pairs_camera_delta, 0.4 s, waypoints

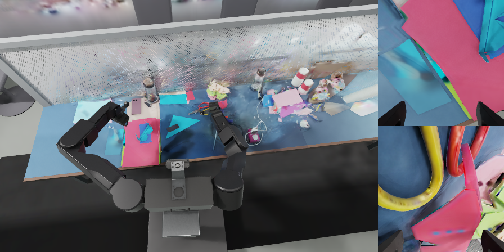R 197 -138 1524, 20 -35 91, -24 -92 -31, 68. L -427 -22 1310, 1 48 88, 89 40 -23, 64. Camera 1314, -2 -48 -88

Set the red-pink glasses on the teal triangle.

R: position x=+2 y=-4 z=+5 rotation rx=-0.2 ry=+0.3 rz=+0.2 grip=-6 | L: grip=+1
